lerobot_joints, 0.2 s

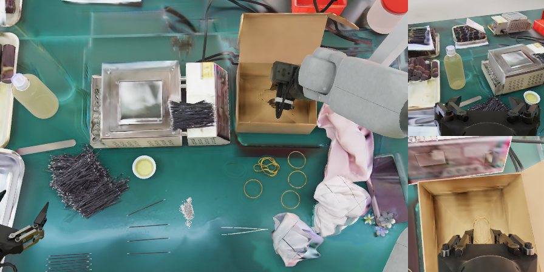R joints 39 61 -122 78 70 -12 -22, 559 -200 32, 18 19 -96, 97 -17 14, 32. L joints 116 -68 -72 -137 -24 33 32, 300 322 215, 78 -24 -57, -29 -96 -1, 89. Camera 171 -24 1212, 24 -1 -97, -3 -100 0
{"right_j1.pos": 38.5, "right_j2.pos": 60.7, "right_j3.pos": -122.5, "right_j4.pos": 77.6, "right_j5.pos": 69.7, "right_j6.pos": -12.1, "right_j7.pos": -22.3, "right_grip.pos": 36, "left_j1.pos": 116.5, "left_j2.pos": -68.2, "left_j3.pos": -71.9, "left_j4.pos": -136.9, "left_j5.pos": -23.7, "left_j6.pos": 33.2, "left_j7.pos": 31.9, "left_grip.pos": 100}

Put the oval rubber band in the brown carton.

{"right_j1.pos": 37.7, "right_j2.pos": 61.1, "right_j3.pos": -122.2, "right_j4.pos": 76.7, "right_j5.pos": 69.9, "right_j6.pos": -11.8, "right_j7.pos": -22.4, "right_grip.pos": 25, "left_j1.pos": 116.5, "left_j2.pos": -68.2, "left_j3.pos": -71.9, "left_j4.pos": -136.9, "left_j5.pos": -23.7, "left_j6.pos": 33.2, "left_j7.pos": 31.9, "left_grip.pos": 100}
